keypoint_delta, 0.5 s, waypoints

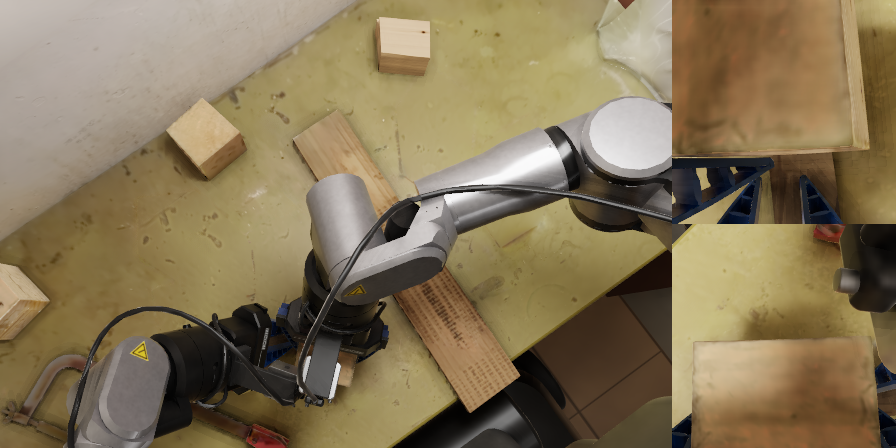R -11 823 -12, -9 91 -41, -98 0 21, 81. L -71 873 6, 63 76 18, -20 38 -90, 21. Camera 900, 0 98 20, 100 0 0

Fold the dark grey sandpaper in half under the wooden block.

R500501500460499508540500491 L469465507497506481502502503
